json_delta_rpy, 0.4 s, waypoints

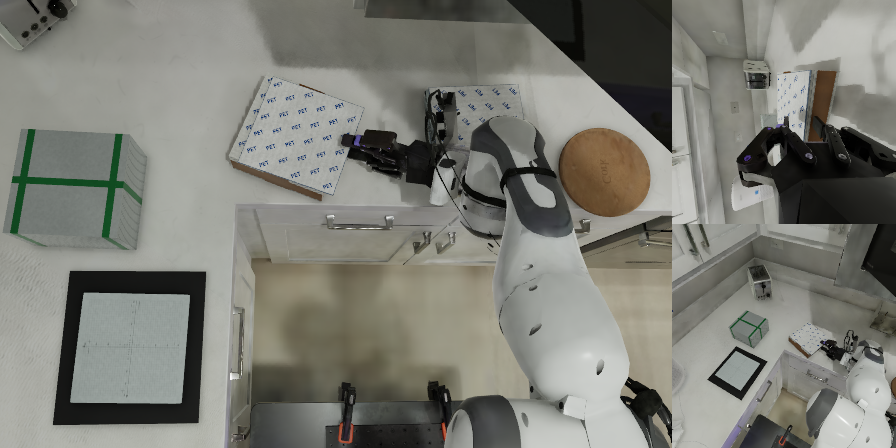R 660 100 80, 34 89 -31, -10 -29 -95, 46. Camera 299 193 990, 23 -7 -97, -2 -100 6

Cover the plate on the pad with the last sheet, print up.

{"arm": {"position": {"x": -2.2, "y": -0.7, "z": 0.7}, "rotation": {"roll": -0.1, "pitch": 0.2, "yaw": 0.0}}}
